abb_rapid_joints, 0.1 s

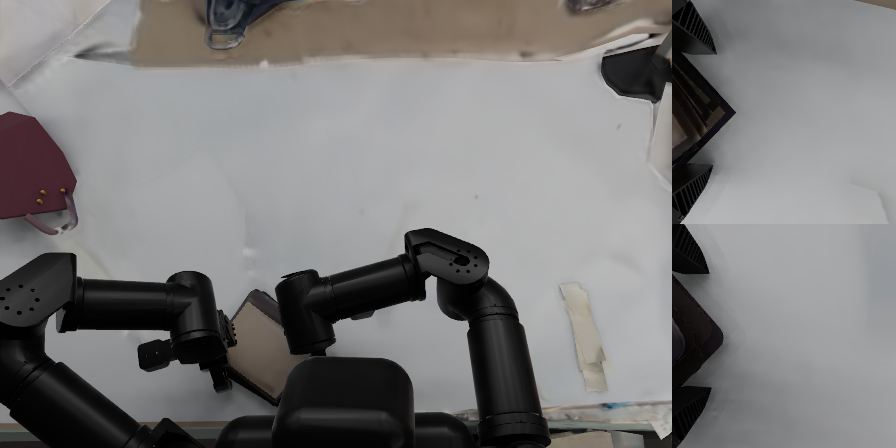R joints 96 -179 -85 -104 117 -87 -14, 296 58 -11, 0 -1 -100, -97 -24 0, 94. L joints 58 130 38 -136 -91 -58 -8, 257 254 -12, -1 2 -100, 97 24 0, 94. Camera -18 -4 1198, 44 1 -90, -1 -100 -2
T_ROB_R: MoveAbsJ [96.3,-179.0,-84.6,-103.9,117.4,-86.8,-14.3], vmax, fine, tool0;
T_ROB_R: g_MoveTo 94.4;
T_ROB_L: MoveAbsJ [58.2,129.7,37.8,-136.2,-90.6,-58.0,-8.1], vmax, fine, tool0;
T_ROB_L: g_MoveTo 94.4;

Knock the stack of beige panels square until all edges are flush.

T_ROB_R: MoveAbsJ [99.1,-179.3,-86.6,-105.0,123.6,-88.7,-18.3], vmax, fine, tool0;
T_ROB_R: g_MoveTo 94.0;
T_ROB_L: MoveAbsJ [58.3,129.8,37.9,-136.2,-90.5,-58.0,-8.0], vmax, fine, tool0;
